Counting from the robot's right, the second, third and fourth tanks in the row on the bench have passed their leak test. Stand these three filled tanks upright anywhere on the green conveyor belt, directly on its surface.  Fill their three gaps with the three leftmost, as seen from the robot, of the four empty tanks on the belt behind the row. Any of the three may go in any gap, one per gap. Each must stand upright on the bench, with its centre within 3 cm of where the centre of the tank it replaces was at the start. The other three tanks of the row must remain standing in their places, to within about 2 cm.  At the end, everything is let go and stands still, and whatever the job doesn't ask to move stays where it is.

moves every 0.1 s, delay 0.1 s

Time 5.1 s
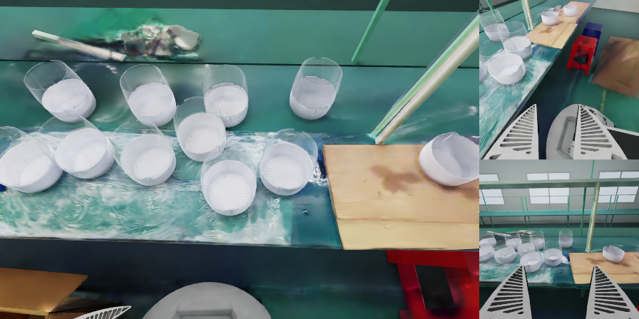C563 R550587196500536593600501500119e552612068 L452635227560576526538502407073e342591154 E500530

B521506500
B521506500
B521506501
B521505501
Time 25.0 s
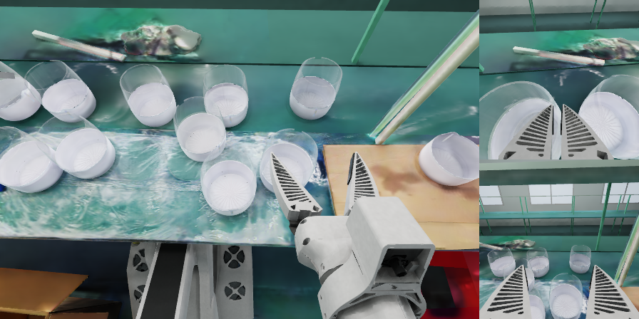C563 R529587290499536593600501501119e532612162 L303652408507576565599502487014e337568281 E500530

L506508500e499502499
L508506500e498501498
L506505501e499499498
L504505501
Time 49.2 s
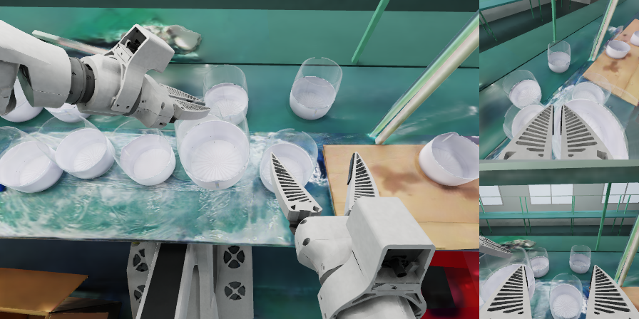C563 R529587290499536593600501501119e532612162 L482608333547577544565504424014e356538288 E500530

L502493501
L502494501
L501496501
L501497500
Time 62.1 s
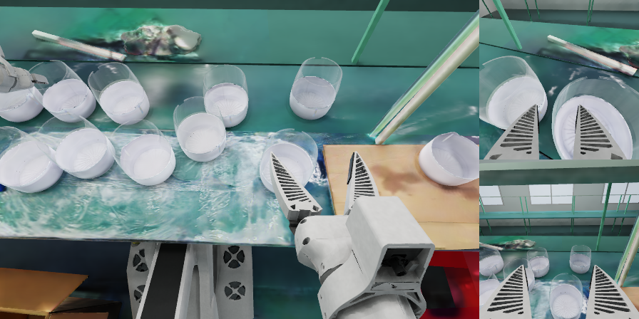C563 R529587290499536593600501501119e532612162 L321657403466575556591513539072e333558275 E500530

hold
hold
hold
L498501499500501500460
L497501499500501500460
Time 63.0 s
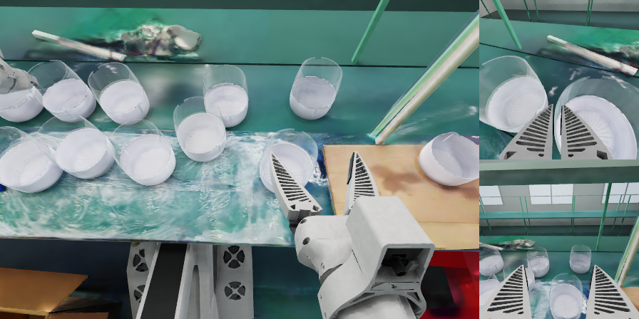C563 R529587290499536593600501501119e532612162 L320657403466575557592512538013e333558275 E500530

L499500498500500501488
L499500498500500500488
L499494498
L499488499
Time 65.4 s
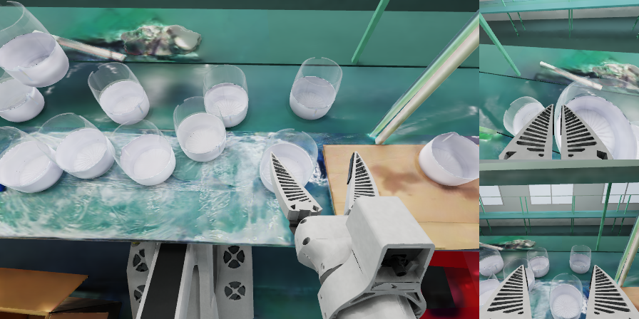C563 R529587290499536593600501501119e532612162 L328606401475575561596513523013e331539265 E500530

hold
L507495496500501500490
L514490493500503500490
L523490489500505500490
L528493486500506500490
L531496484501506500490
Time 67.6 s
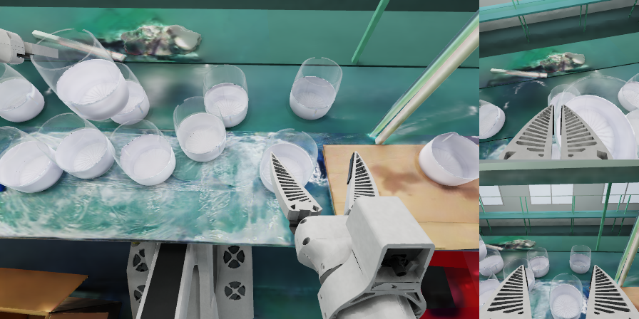C563 R529587290499536593600501501119e532612162 L388604372500576565598513485013e327536255 E500530

L535491486502506499490
L534495485501506500490
L534500484500506500490
L534498485501506500490
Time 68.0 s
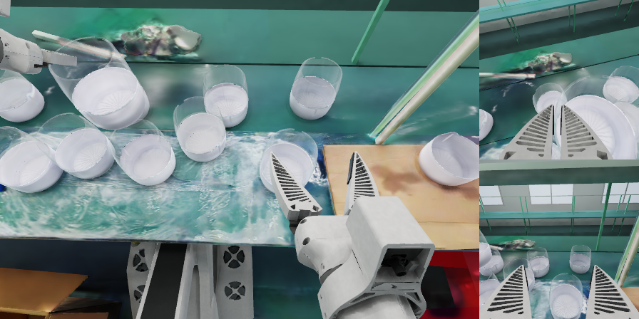C563 R529587290499536593600501501119e532612162 L402603366506575566596513476013e329531256 E500530

L534499484500505500490e511483502
L533499484500505500490e513480501
L535492486502506500490
L535495485501506500490
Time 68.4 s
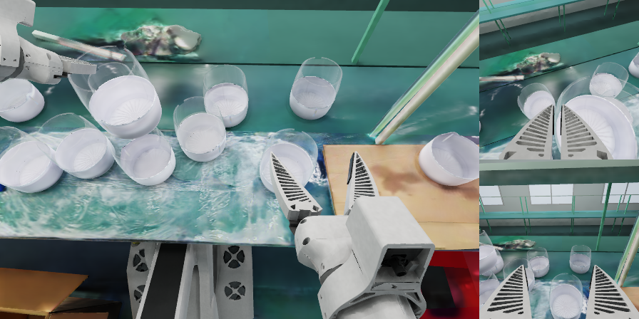C563 R529587290499536593600501501119e532612162 L415603360511575565594513469013e333526258 E500530

L535499483500506500490
L534499484501506499490
L533500484501506500490e517480500
L534501483500506500490e521476500
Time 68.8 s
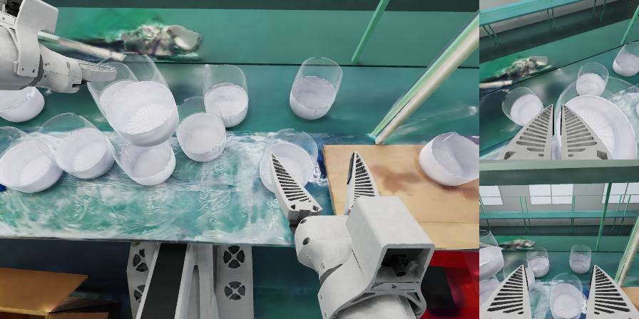C563 R529587290499536593600501501119e532612162 L429603354516575564591513461013e338522261 E500530

L535493485501506500490
L534497485501506500490
L534500483500506500490
L534501482500506500490e523481501
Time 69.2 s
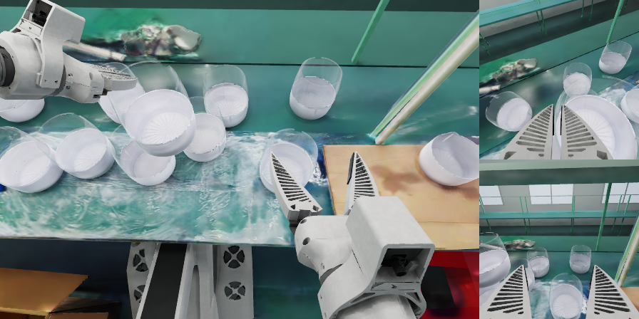C563 R529587290499536593600501501119e532612162 L442602348521575563588513454013e345515262 E500530

L534501483500506500490e525479499
L535497484501506500490
L534499484501505500490
L534500484500505499490
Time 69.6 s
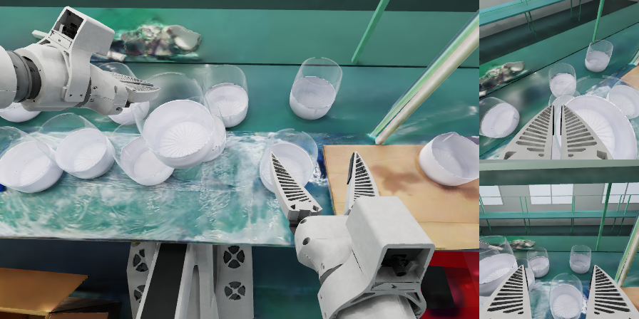C563 R529587290499536593600501501119e532612162 L456602341526575561584513447013e354509263 E500530

L533502484500505500490e525487500
L533506484500506500490e527487500
L532507485501506500490
L528516488500506500490
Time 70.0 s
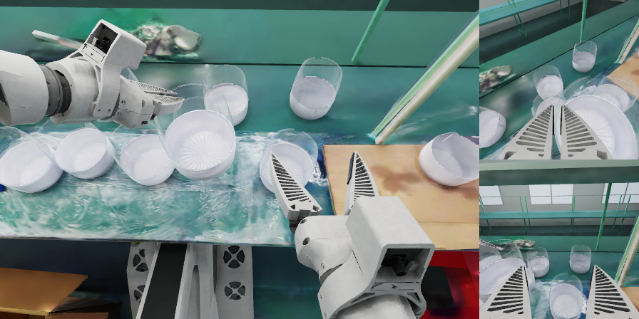C563 R529587290499536593600501501119e532612162 L469604335531575558579513441013e363505265 E500530

L526523490500506499490
L520530492499505499490
L514535493499505500490e518508516
L510537495500504500490e517510516
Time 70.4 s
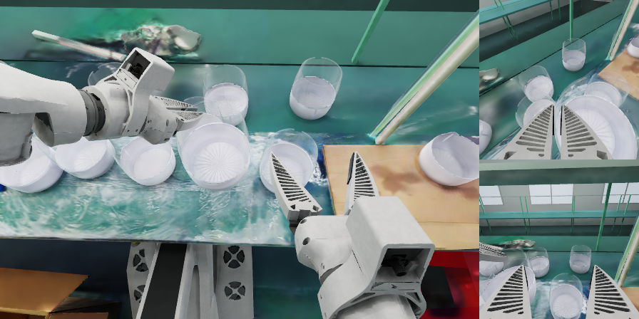C563 R529587290499536593600501501119e532612162 L478613332536575556575513435013e370507271 E500530

L510536495500504500490
L509537495499504500490
L508538495499504500490
L509537496499504499490
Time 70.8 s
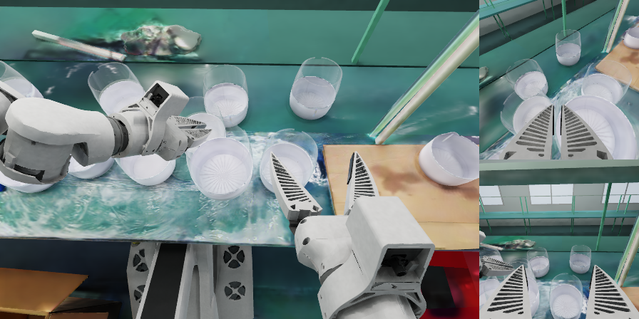C563 R529587290499536593600501501119e532612162 L481627331538575554571514431013e376512279 E500530

L509537495499504499490
L508537496
L506534496499502500490
L504523498
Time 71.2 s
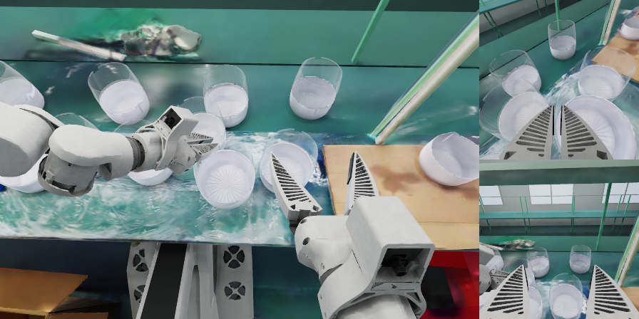C563 R529587290499536593600501501119e532612162 L483642330541575552568513427013e380521286 E500530

L503518499
L503517499
L502517499
L502513500
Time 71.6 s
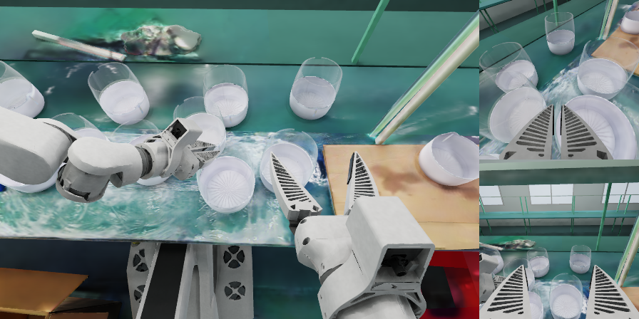C563 R529587290499536593600501501119e532612162 L484649329541575551567513427013e383526290 E500530

L502510500
L501506500
L501506500e509499499
L501506501e510498499
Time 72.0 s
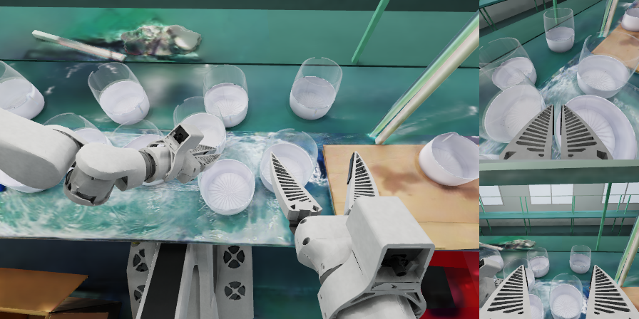C563 R529587290499536593600501501119e532612162 L484653329541576551567513427013e385528291 E500530

L503504501
L502504501
L502505500
L502505499
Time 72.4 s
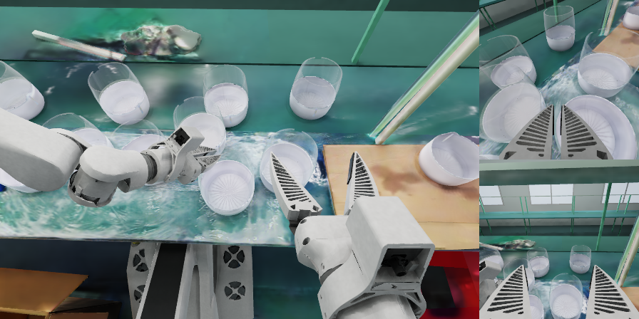C563 R529587290499536593600501501119e532612162 L484655330541575551567513427013e387528292 E500530

L501503500
Le505498498
Le505498498
hold
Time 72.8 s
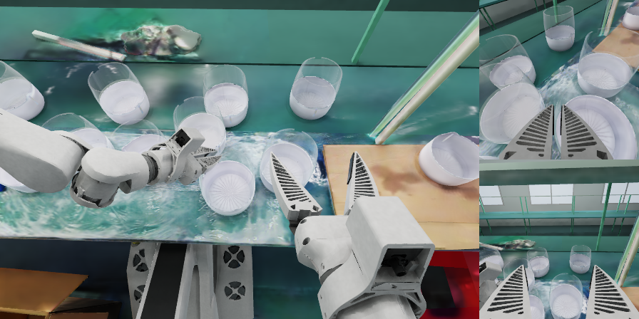C563 R529587290499536593600501501119e532612162 L485656330542575551567513427013e388529292 E500530

hold
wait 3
L501501498500500500540
L502501497500500500540
L502502496500500500540
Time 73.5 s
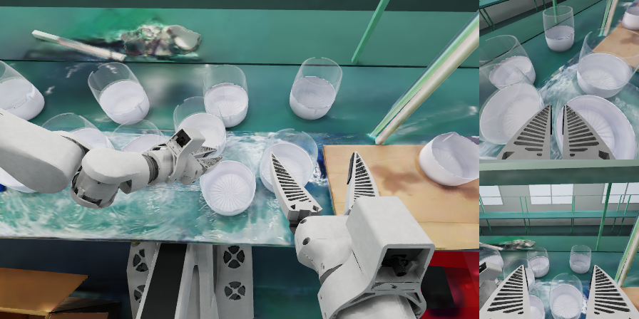C563 R529587290499536593600501501119e532612162 L485656329542575551567513427033e389528292 E500530

L503501495500500500527
L501493495500500500517
L499485495500500500507e498484491
L495475496e492476486
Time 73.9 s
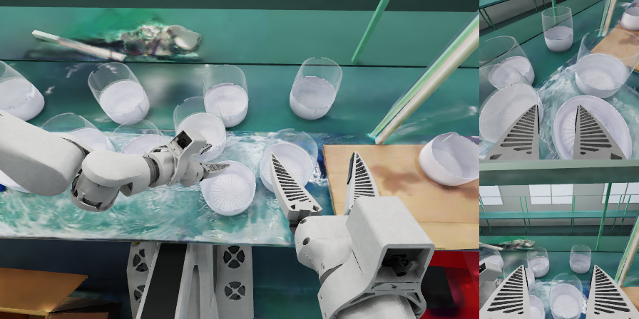C563 R529587290499536593600501501119e532612162 L485654328541575551567513427071e389527291 E500530

L495467496
L493465499
L493465501500500499500
L492471511498500498500
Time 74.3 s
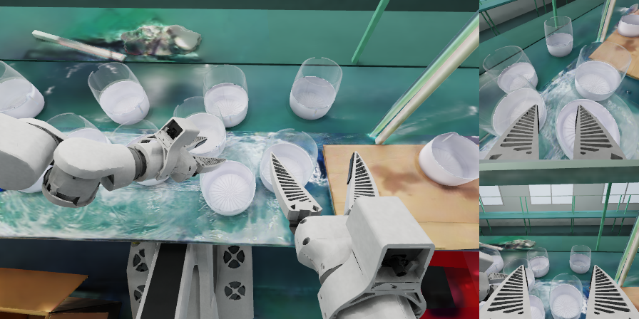C563 R529587290499536593600501501119e532612162 L483642326542575551567513427071e384518284 E500530

L490477521497500497500
L490488529497499497500
L492497527498499498500
L494500522498500498500e486511505
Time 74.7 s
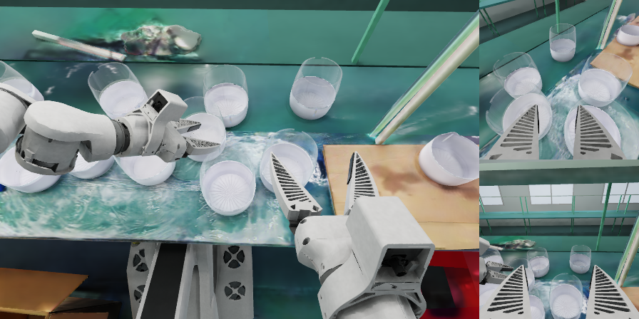C563 R529587290499536593600501501119e532612162 L480635334544575548567508426071e375514280 E500530

L497502512e489509505
L497503510
L498503510498500499500
L497503510
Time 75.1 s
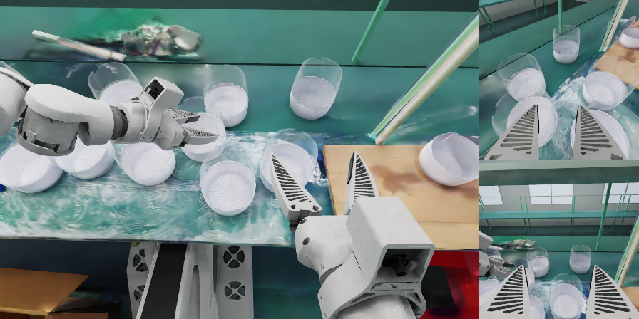C563 R529587290499536593600501501119e532612162 L479635340546575547567505426071e372516281 E500530

L497503508
L497503506499500499500
L498503506
L498502506
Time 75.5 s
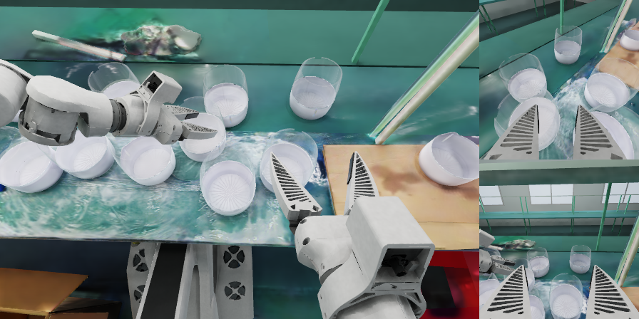C563 R529587290499536593600501501119e532612162 L478635343547575546567503426071e371517282 E500530

L498502505
L498503505499500500500
L498503503e496505503
L498503501e496505502
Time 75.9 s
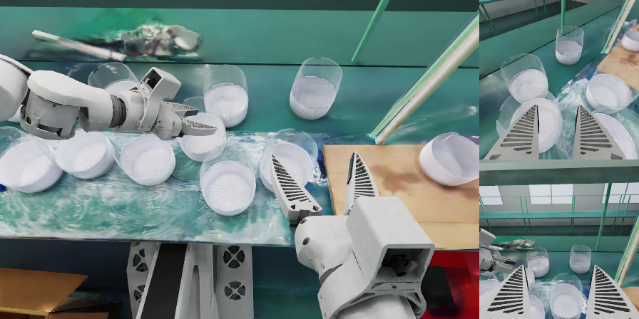C563 R529587290499536593600501501119e532612162 L478635345547576545567502426071e371518282 E500530

L498502500
hold
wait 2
L504515504
L507528507
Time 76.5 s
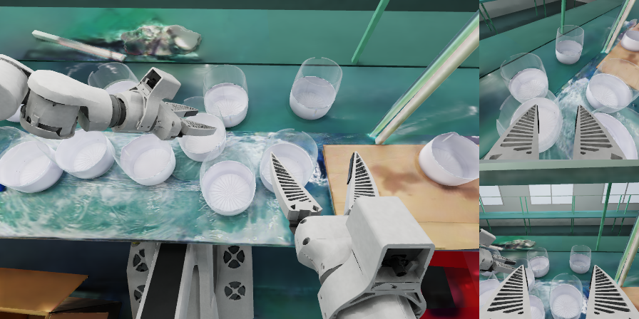C563 R529587290499536593600501501119e532612162 L477637345547576545567502426071e371520283 E500530

L508526504
L507522503
L507520504e505519512
L506519503e504519511
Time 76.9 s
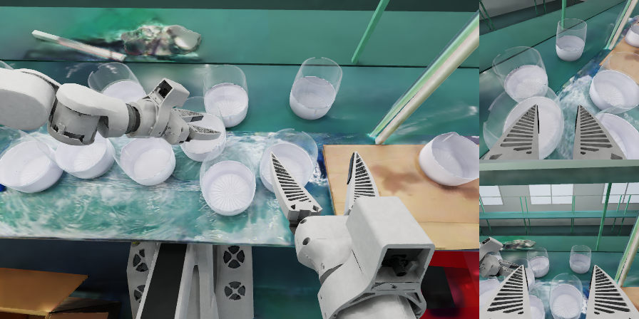C563 R529587290499536593600501501119e532612162 L480646348547576545567502426071e374526288 E500530

L504517501
L504513501
L504510502
L503507501
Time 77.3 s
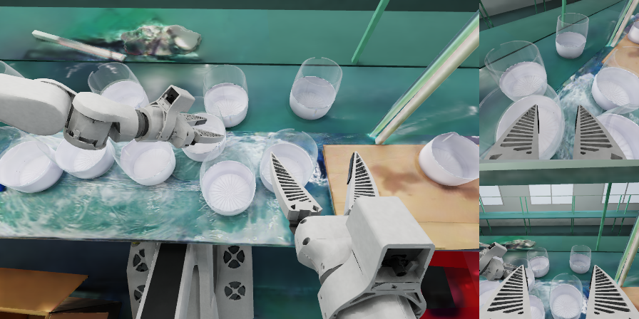C563 R529587290499536593600501501119e532612162 L481652349547576545567502426071e376531292 E500530

L502505501
L502505501
L503505501
L503505501
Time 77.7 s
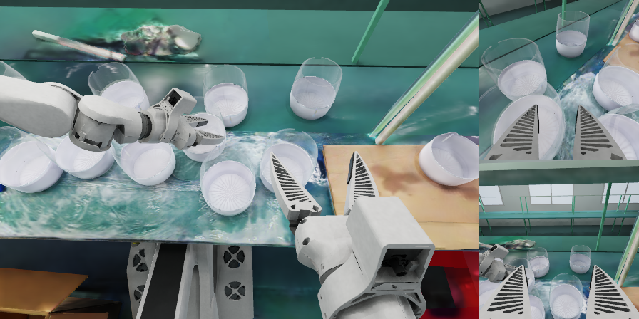C563 R529587290499536593600501501119e532612162 L482654350547576545567502426071e377533293 E500530

L503505501
L502503500
L502501499
hold
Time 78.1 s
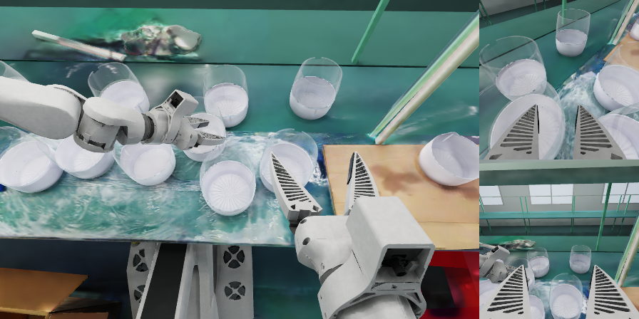C563 R529587290499536593600501501119e532612162 L482656350547576545567502426071e378534293 E500530

hold
hold
hold
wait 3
L501500499500500500460
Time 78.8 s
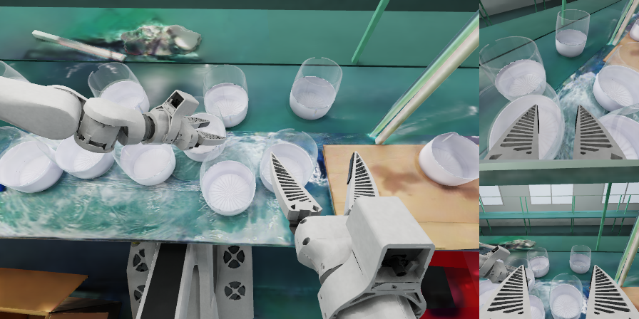C563 R529587290499536593600501501119e532612162 L483656350547576545567502426071e378534294 E500530

L502500497500500500460
L503500496500500500460
L503500495500500500474
L503500496499500499481
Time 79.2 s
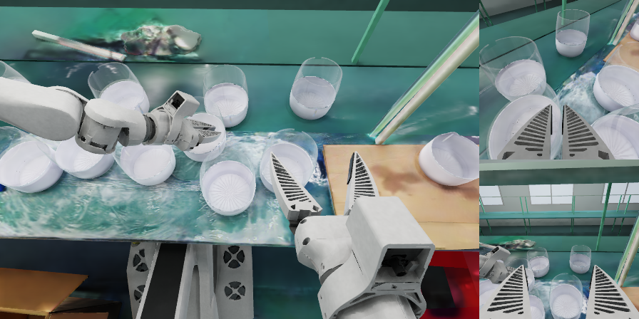C563 R529587290499536593600501501119e532612162 L483656350547576546568502426016e378534294 E500530

L502500497499500499488
L502500497499500500488
L502500496500501500488
L502497497
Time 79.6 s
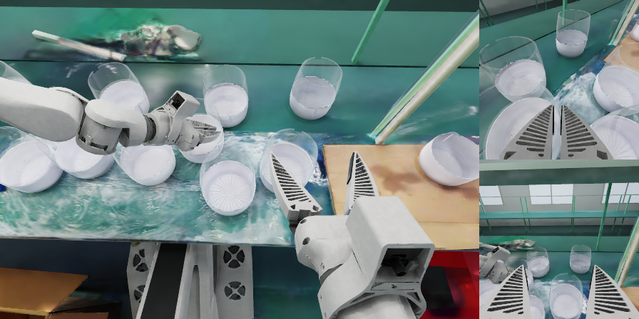C563 R529587290499536593600501501119e532612162 L483656350547576546568502427013e378534294 E500530

L502495498
L501488499
L501482502
L503470505
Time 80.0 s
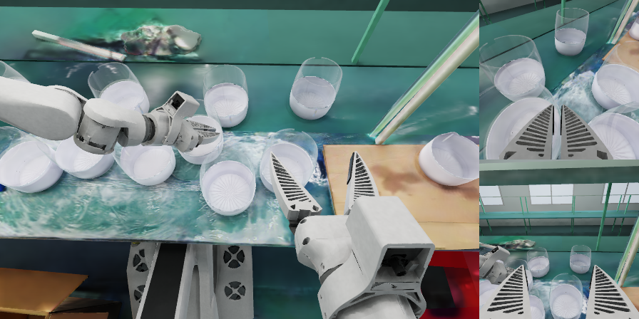C563 R529587290499536593600501501119e532612162 L483655348546577544567502426013e378533293 E500530

L504461507
L504451507502499498490e485481487
L503446506e484480485
L501445507502498499490
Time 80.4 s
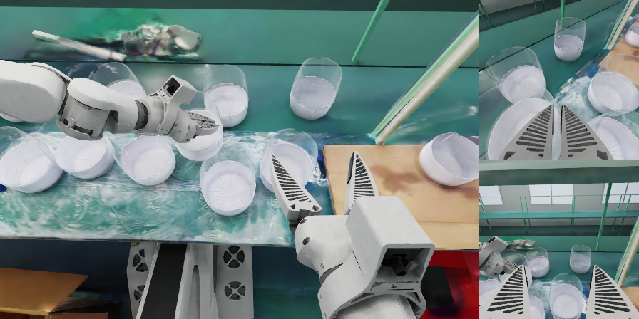C563 R529587290499536593600501501119e532612162 L483643348547577544568501426013e375526289 E500530

L500446507
L503443508503498499490
L503442510503498499490e489483484
L499444515503498499490e488488486
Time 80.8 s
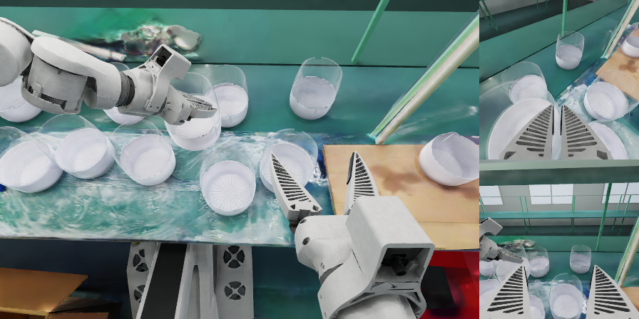C563 R529587290499536593600501501119e532612162 L483624348545577544569501428013e372517282 E500530

L493450521502497499490
L494468516
L501480509502499498490
L503489503
